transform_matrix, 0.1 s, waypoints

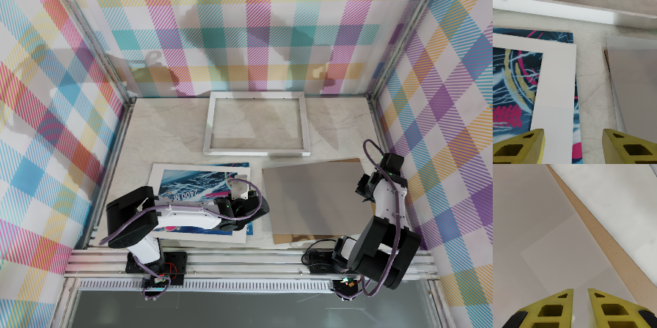R 225 -425 77, 32 -17 -93, -57 -82 -4, 6. L 222 9 84, 77 -11 -63, -2 -99 16, 40. Camera -167 -23 960, 50 3 -86, 0 -100 -3
right matrix: 0.757 -0.571 0.316 0.225 -0.546 -0.820 -0.174 -0.425 0.359 -0.040 -0.933 0.077; gripper: 0.006
left matrix: 0.640 -0.015 0.769 0.222 0.110 -0.988 -0.111 0.009 0.761 0.156 -0.630 0.084; gripper: 0.040

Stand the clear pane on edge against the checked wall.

right matrix: 0.773 -0.606 0.186 0.200 -0.592 -0.795 -0.130 -0.436 0.227 -0.009 -0.974 0.077; gripper: 0.000
left matrix: 0.625 0.012 0.780 0.199 0.115 -0.990 -0.077 -0.031 0.772 0.137 -0.621 0.079; gripper: 0.033
